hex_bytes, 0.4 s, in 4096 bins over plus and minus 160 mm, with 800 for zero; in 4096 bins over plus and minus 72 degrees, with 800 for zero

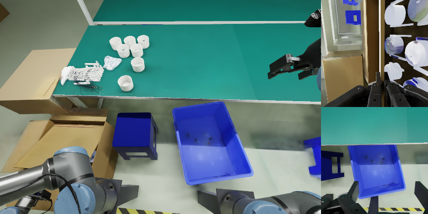R 384 365 303, 2 96 27, 100 0 -7, 87. L -757 926 85, 5 34 94, -1 94 -34, 6. Camera 752, -4 88 48, 100 5 0

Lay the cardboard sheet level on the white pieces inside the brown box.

8008008008008008000138099158A8800804806FEE
